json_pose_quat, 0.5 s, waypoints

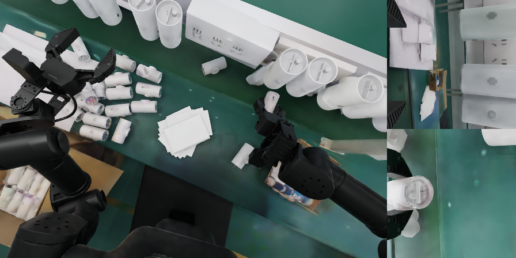R 464 -203 68, 65 -10 -75, 19 98 3, 49. L 485 342 264, 94 -25 -25, -26 -97 -2, 108. Camera 264 29 764, 7 2 -100, 23 -97 0
{"right": {"position": [0.464, -0.203, 0.068], "rotation": [0.353, 0.094, 0.931, -0.019], "gripper": 0.049}, "left": {"position": [0.485, 0.342, 0.264], "rotation": [0.072, 0.783, -0.109, 0.608], "gripper": 0.108}}

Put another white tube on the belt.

{"right": {"position": [0.489, -0.217, 0.060], "rotation": [0.350, 0.190, 0.917, -0.017], "gripper": 0.006}}
